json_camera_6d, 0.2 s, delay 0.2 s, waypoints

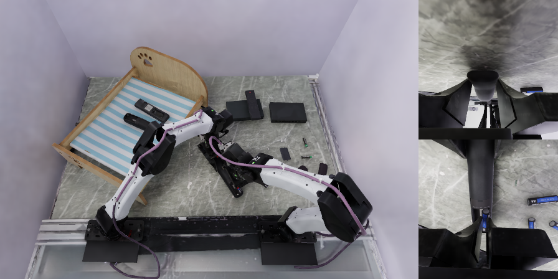R 102 159 958, -21 17 96, 86 -44 26, 7. L 42 103 1030, 11 67 74, 86 -44 26, 41. Camera 958, 2 -50 -86
{"right": {"position": [0.102, 0.159, 0.958], "rotation": [-0.465, -0.883, 0.058, 0.861, -0.437, 0.261], "gripper": 0.007}, "left": {"position": [0.042, 0.103, 1.030], "rotation": [-0.500, -0.603, 0.621, 0.858, -0.439, 0.265], "gripper": 0.041}}

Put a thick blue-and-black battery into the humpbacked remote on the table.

{"right": {"position": [0.108, 0.172, 0.972], "rotation": [-0.468, -0.880, 0.079, 0.863, -0.437, 0.253], "gripper": 0.007}, "left": {"position": [0.042, 0.103, 1.030], "rotation": [-0.505, -0.611, 0.610, 0.857, -0.443, 0.265], "gripper": 0.000}}
